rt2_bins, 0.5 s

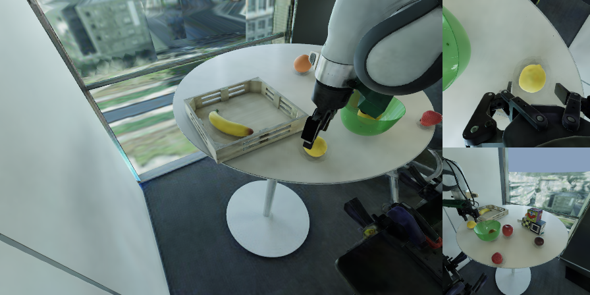R 428 162 54, 2 1 -100, -39 92 0, 83. Camera 152 530 448, 66 -25 -71, -43 -90 -8

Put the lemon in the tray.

0 124 127 118 127 130 128 14
